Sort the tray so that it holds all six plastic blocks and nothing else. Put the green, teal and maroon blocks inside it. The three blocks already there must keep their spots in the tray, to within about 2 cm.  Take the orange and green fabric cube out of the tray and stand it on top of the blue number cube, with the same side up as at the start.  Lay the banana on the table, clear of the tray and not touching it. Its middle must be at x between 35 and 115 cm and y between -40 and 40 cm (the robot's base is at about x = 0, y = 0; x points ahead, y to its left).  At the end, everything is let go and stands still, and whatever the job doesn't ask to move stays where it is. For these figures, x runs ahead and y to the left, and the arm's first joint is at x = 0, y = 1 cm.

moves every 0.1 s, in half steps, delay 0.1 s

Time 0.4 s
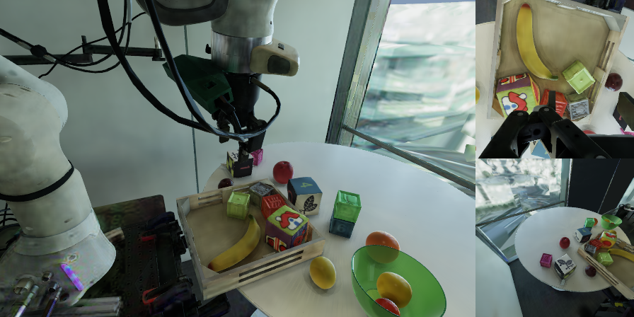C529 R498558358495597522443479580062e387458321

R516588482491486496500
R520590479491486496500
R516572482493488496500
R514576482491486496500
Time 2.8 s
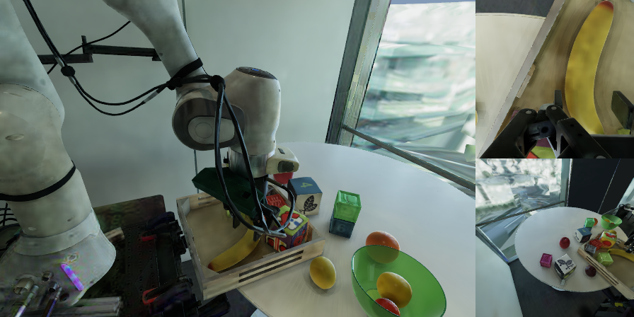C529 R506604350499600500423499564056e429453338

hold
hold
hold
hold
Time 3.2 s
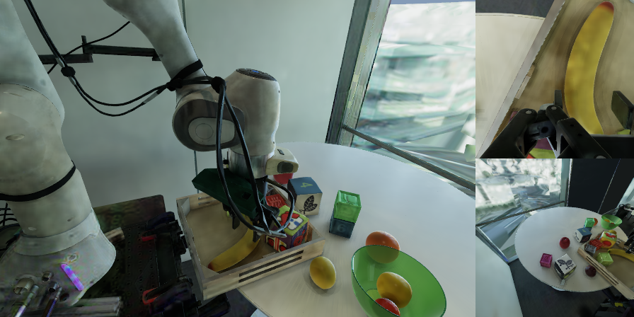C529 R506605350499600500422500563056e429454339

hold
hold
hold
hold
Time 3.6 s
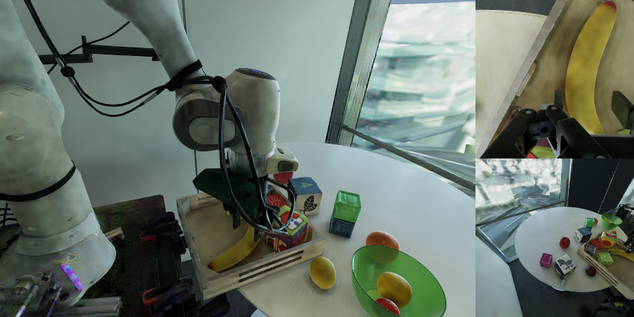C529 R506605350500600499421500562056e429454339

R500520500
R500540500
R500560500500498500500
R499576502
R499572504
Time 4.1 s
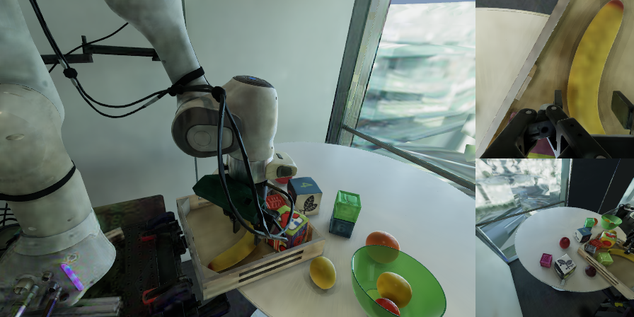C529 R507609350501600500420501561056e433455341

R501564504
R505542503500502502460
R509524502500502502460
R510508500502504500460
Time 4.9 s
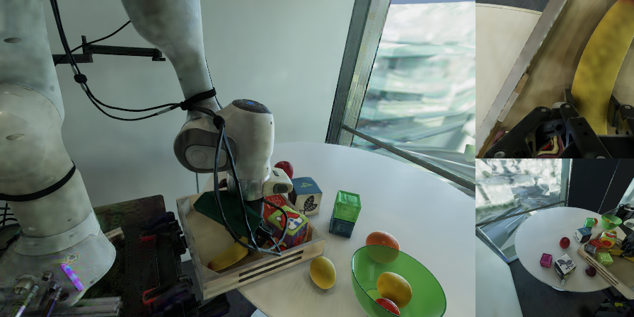C529 R506618350500600499420501560034e443458348

R504476499502502500465
R502454500
R498432500
R494406501
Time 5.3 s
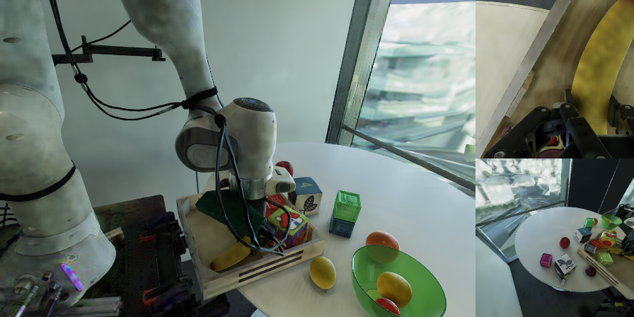C529 R507616350501600499420502560034e441458347

R489388507
R486390509
R483400506
R482430500
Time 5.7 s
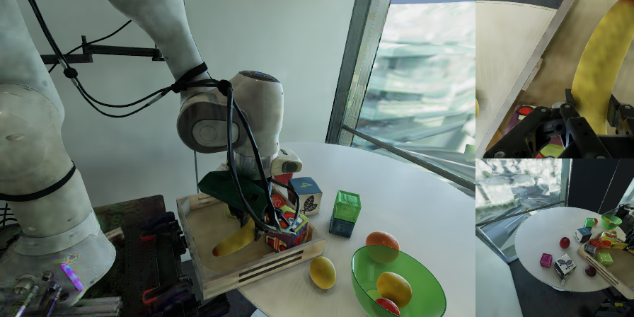C529 R509604350501600500419501559034e430454340

R481458496
R480480492497504503490
R480494492497504503490
R480496492497504503490
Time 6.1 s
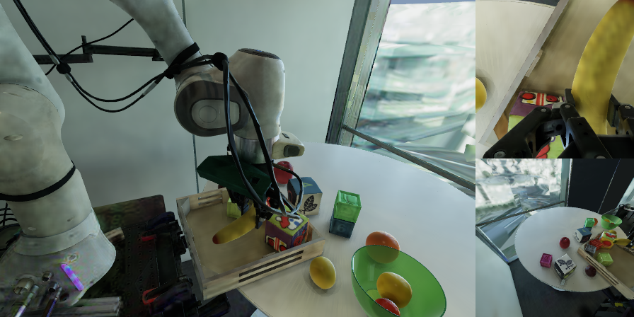C529 R509597351502600501419501559034e423453336

R482496492497504503490
R484494493
R491494496
R494494499
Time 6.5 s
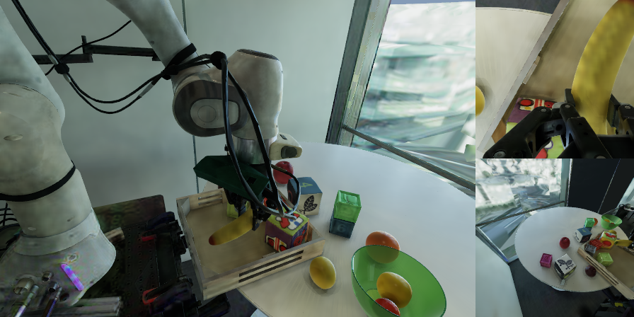C529 R507597350500600500420501560034e422453335

R499496502
hold
hold
hold
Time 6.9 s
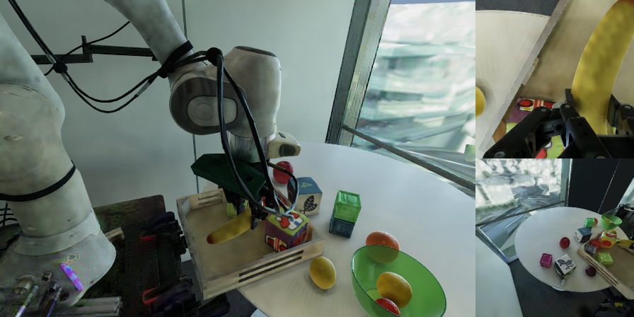C529 R506596350501600500421501561034e420452334

hold
hold
hold
hold
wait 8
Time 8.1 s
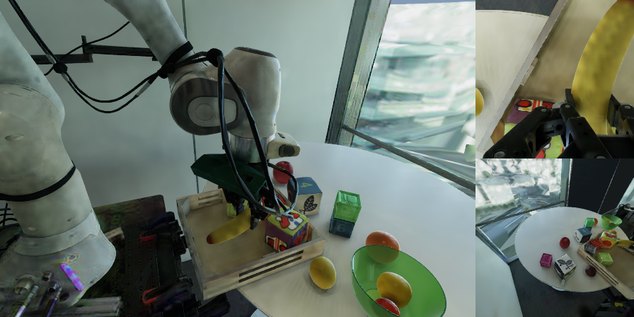C529 R506597350500600500420500561034e421452334

R504498499
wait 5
R515484511500512500490
R530468522500524500490
R557444544500532502490
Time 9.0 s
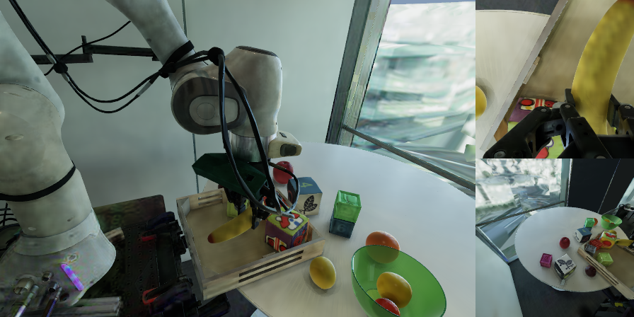C529 R508596350501600500422501563034e421452334

R576428562500536502490
R585436573500534502490
R583454573500532502490
R579472568501528504490
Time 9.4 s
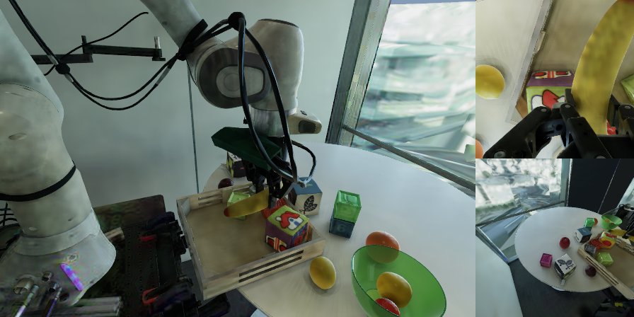C529 R518586358502600499434502575034e422453336

R559490550501522506490
R561500550501520506490
R564506553501522506490
R572506561501524504490
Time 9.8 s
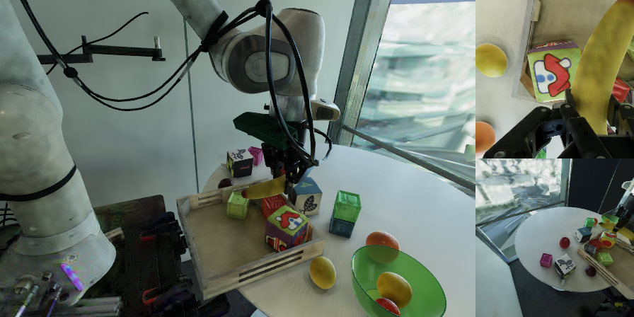C529 R528583365502600499443502582034e429454341

R560506554501520504490
R563508557501520504490
R567508558501520504490
R574506563503524503490
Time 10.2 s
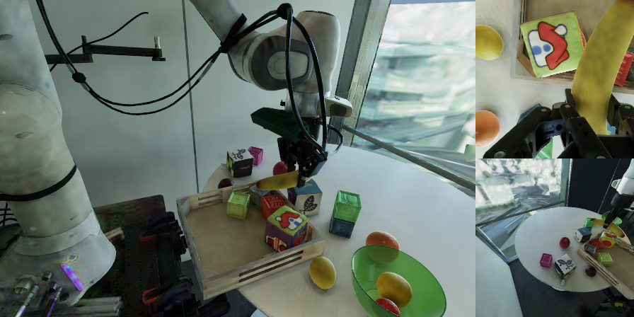C529 R538583372502600499452502588034e437456347

R562506553503520505490
R564506555503520505490
R567506558503522505490
R575506565503524503490
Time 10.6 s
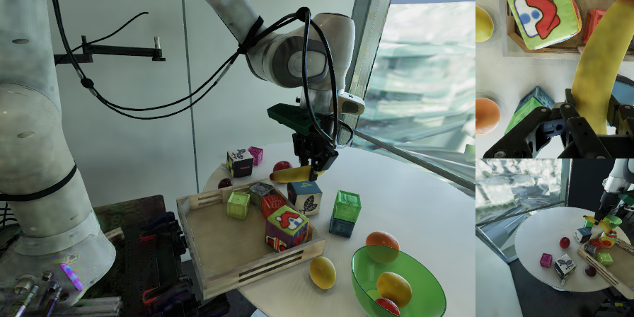C529 R548583379502600499461502592034e445460353

R560506554503518503490
R563508557501520504490
R565508559503522505490
R572506563503526505490
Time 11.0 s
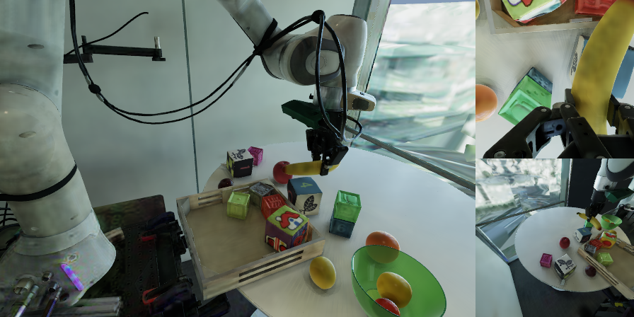C529 R557583386502600498471502596034e452465358

R577506566503528505490
R582508569503528503490
R575510565503526503490
R574522563503528503490
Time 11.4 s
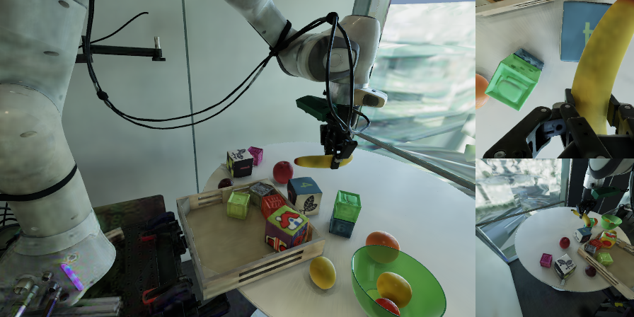C529 R568582394502600498484502599034e460471363

R574534563503532505490
R559534550503526505490
R549556542503528505490
R539574534505532503490
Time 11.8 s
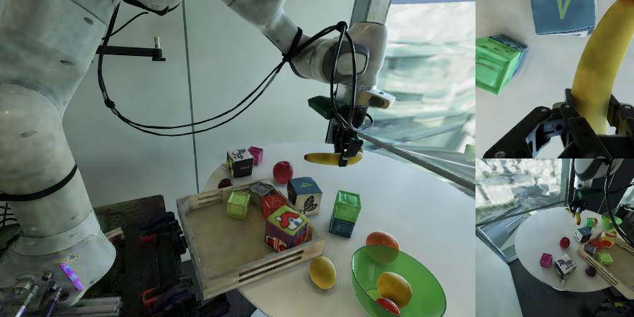C529 R577586402501600498498502600034e467480369

R526562523505526503490
R520568516505528503490
R520572514504532501490
R519576512504538499490
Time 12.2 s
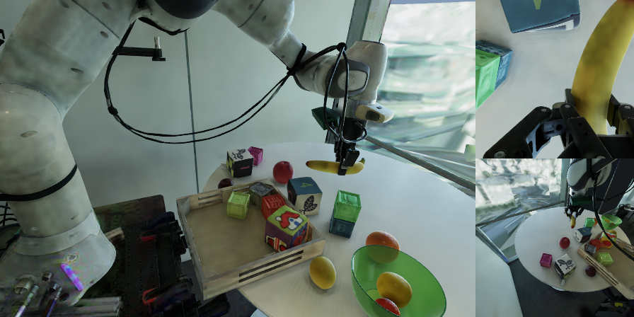C529 R580595405500600498512502599034e472488372

R517580512504540499490
R513578511504538499490
R511570510504534499490
R508548508504524499490
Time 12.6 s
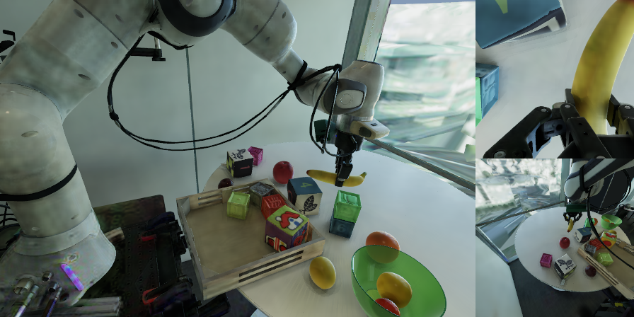C529 R582606405499600498530502595034e475494374

R508538506504516499490
R508532506506510499490
R506528507506506499490
R503528505504504499490
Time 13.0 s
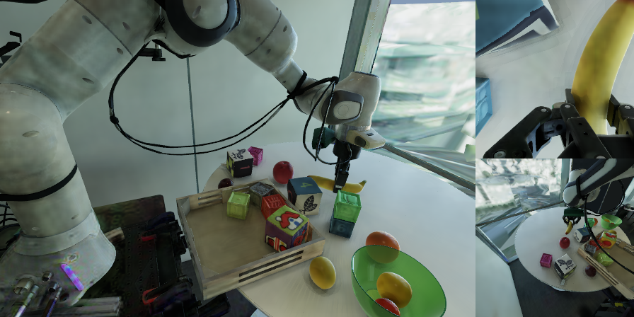C529 R582612406500600498537502593034e477498376

R503528505
R503526505
R503522505
R501522506
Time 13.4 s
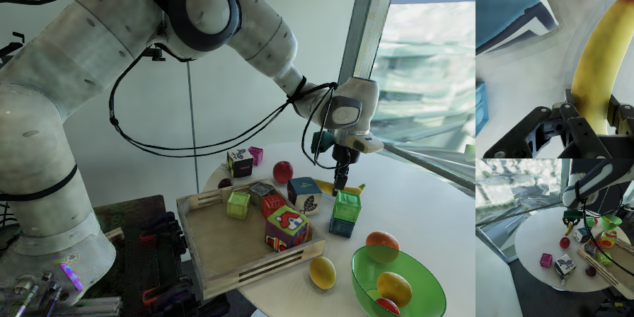C529 R582616405500600497537503593034e478500376

R501522506506502501490
R501518506506502501490
R501514506506502501490
R501510506506502501490
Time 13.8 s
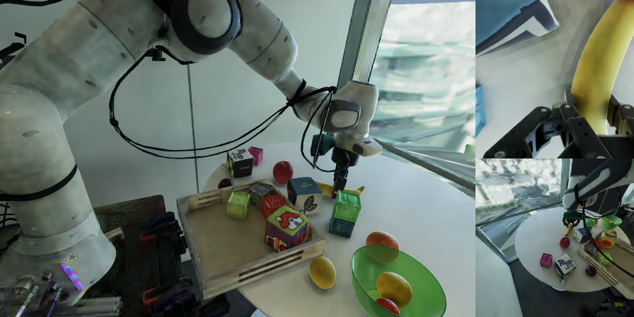C529 R582618405500600497537503593034e478501376

R501506506506502501490
R503504503
R502504501
hold
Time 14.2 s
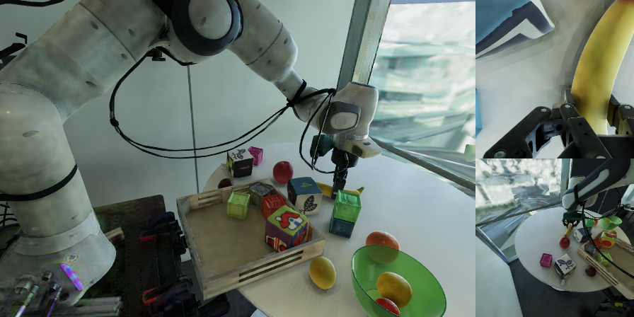C529 R582619406500600499539501592034e478501376

R502502500502498500526
R500500500502498500526
R499500502500498500526
R497500503500498502518
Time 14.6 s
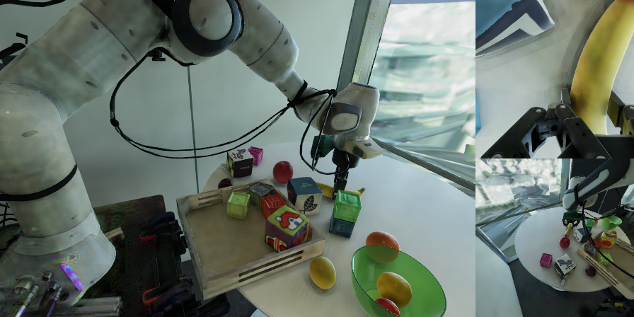C529 R583619406500600499539501592046e478502376

R497500503500498502510
hold
hold
hold
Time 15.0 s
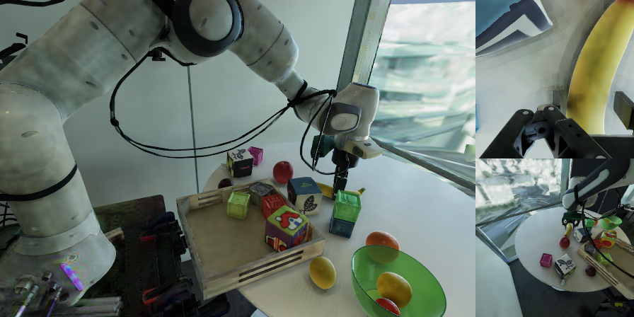C529 R583619407500600500538500592060e479502376

hold
hold
hold
hold
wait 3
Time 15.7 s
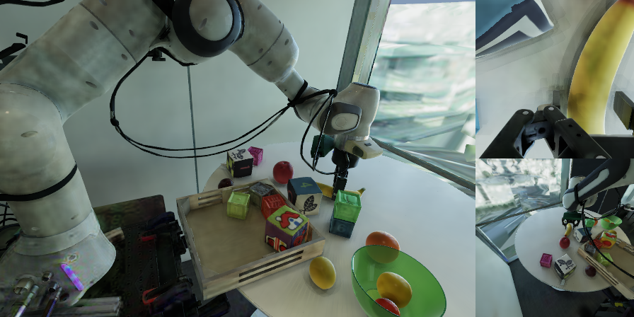C529 R583619406499600500538500593060e479502376

R497480497
R493460496
R492424492
R489392488
R486370475
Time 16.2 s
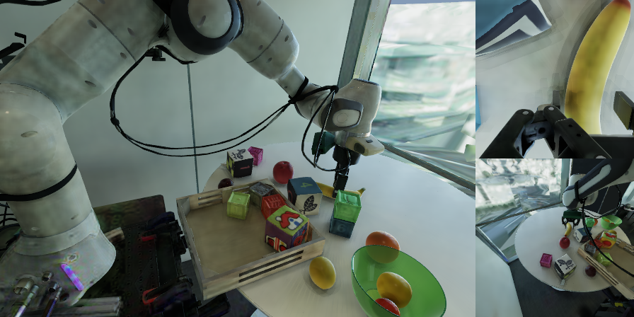C529 R583615407499600501538500592060e478500375

R479364462
R474380442
R467398428
R460426415
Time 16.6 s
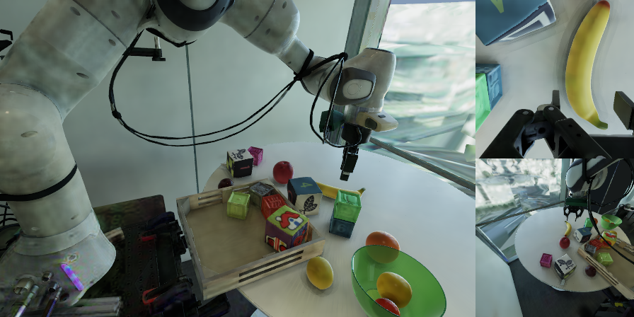C529 R584596404500600502538499592060e474491372

R455444406
R451464403496498501518
R449474403496498499518
R452480410496498499515
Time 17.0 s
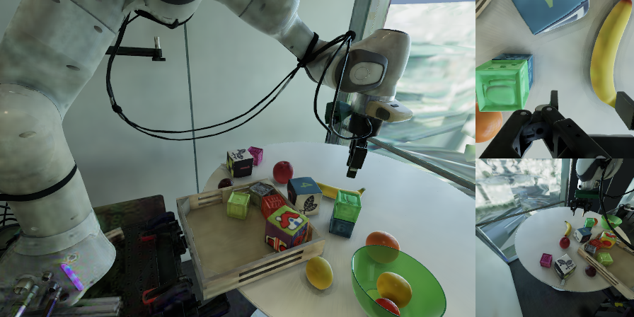C529 R581588392499600501538499592067e470483368

R456484416497498497506
R460488425
R464492432
R470492450
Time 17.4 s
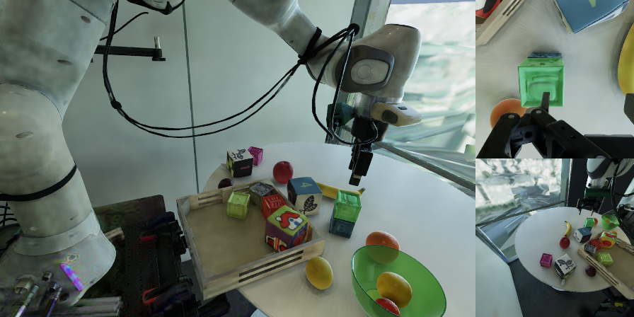C529 R577586381498600501538500593078e467478364

R474496457
R477498462
R479498464
R482500465
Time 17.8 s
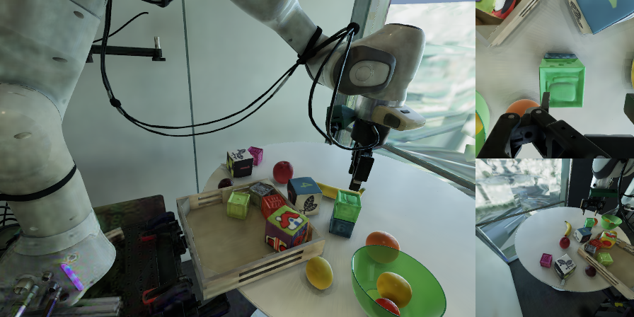C529 R575587376498600501538500593078e466475362

R482502467
R483504469
R486502475
R487504478
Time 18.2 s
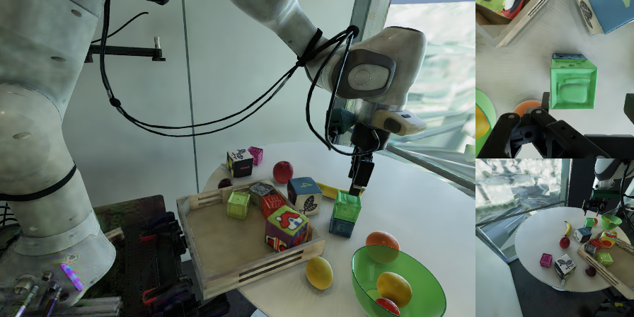C529 R574588373498600501537500593078e465475361

R489506480
R490504484
R491500486
R493498487
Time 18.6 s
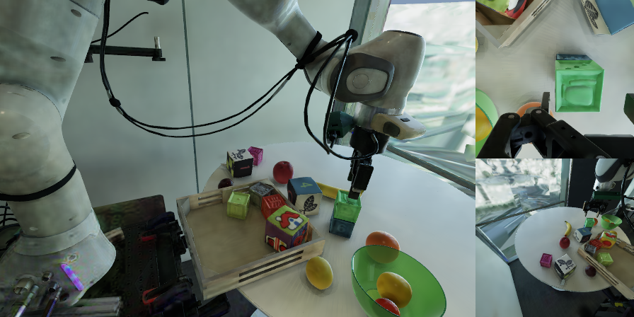C529 R573589372498600501537500593078e465475361

R493496487
R493496487
R493496487
R491494490
R492494492
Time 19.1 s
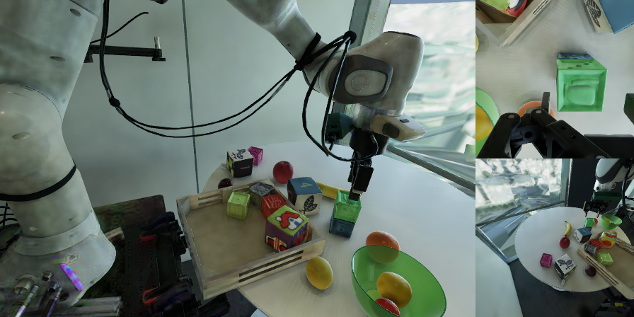C529 R573590371499600500537500593078e465474360

R493494497
R496496499
hold
hold
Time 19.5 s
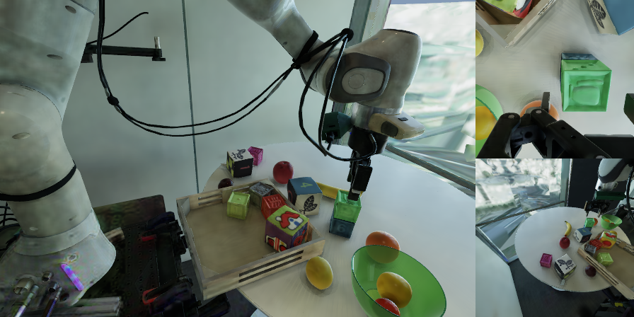C529 R572589370500600500537500593078e463473360

R503502503
R503502503
R504502501
R504502499
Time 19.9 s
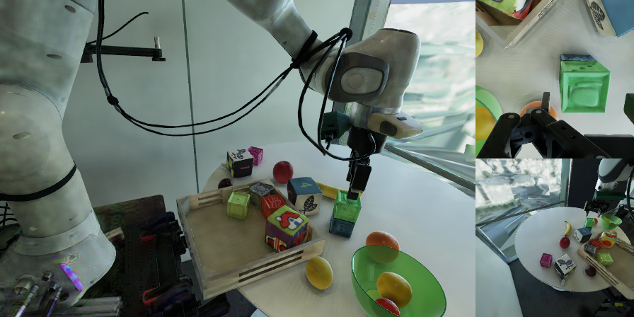C529 R572589370500600500537500593078e463472360

R504502499
R504502499
R504504499
R504504501
R504504501
R504502501
R504502501
R504500501
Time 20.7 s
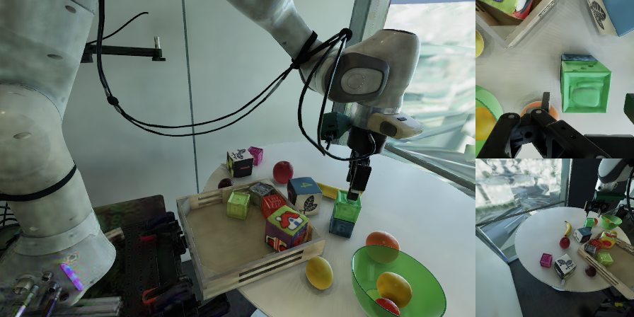C529 R572589370500600500537500593078e463473360

R504500501
hold
hold
hold
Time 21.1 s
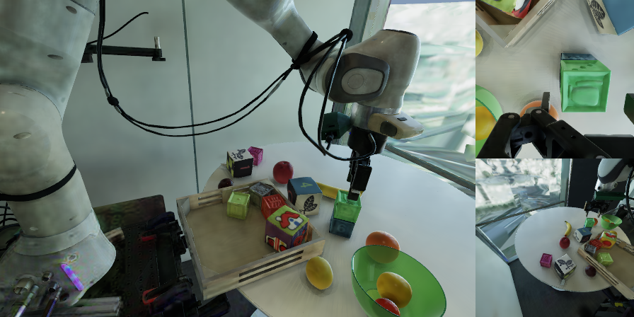C529 R572589370500600500537500593078e464473360

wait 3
R502520501
R507540504
R507562504500498500500
R508578506
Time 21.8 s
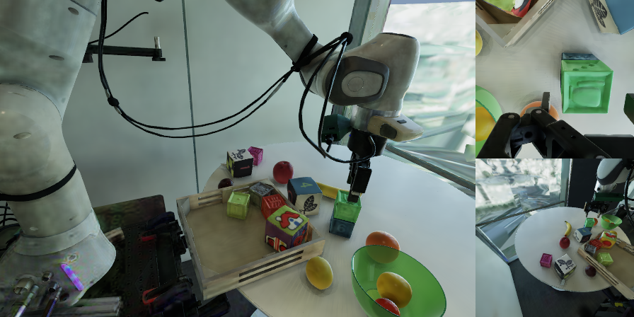C529 R573591370500600499537501593078e465474361

R506572509
R505562511
R505536511506498501460
R505516511508500500460
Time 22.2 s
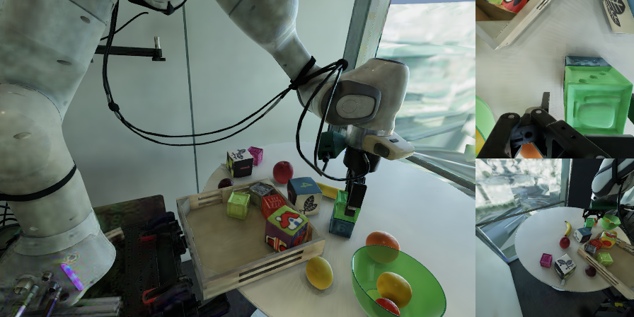C529 R573602369500600496536504593076e468478363

R505502511508500500460
R505498511510500500460
R502498510508500500460
R500500508508500500460
